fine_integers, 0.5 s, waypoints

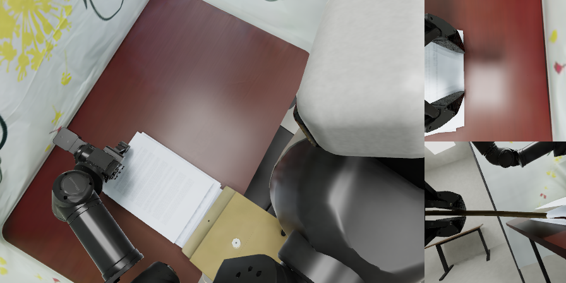R -58 133 104, 2 100 -1, -37 0 -93, 11. L 460 266 4, 21 0 -98, 4 -100 1, 80. Camera 158 168 920, 10 -14 -98, -81 -59 0
-5844,13255,10400,-15570,3123,2777,1120,46043,26622,400,31224,674,3273,8045

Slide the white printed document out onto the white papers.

-6067,13248,10293,-15596,3145,2807,0,46043,26607,399,31234,671,3266,8006
